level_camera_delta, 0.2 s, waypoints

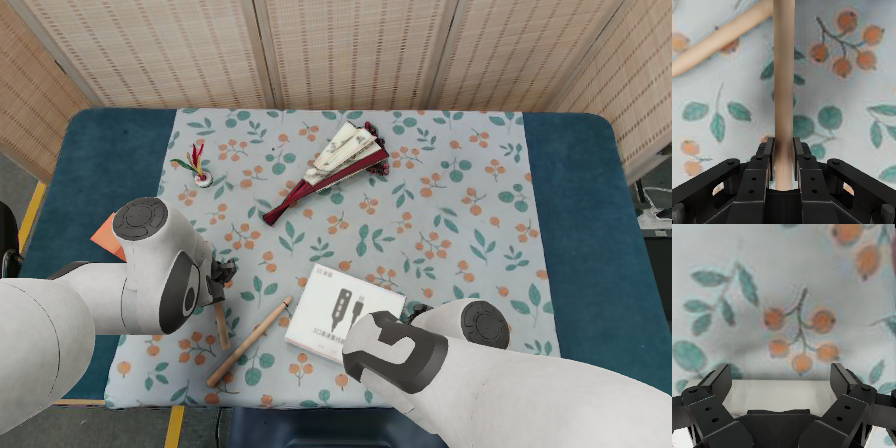R 126 839 98, -17 98 5, -33 -1 -94, 85. L -258 799 211, -1 100 -1, -95 -1 -30, 16. Camera 864, -1 92 40, 100 1 0

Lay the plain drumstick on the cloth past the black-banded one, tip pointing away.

R500500500500500500500 L485507485501525499484
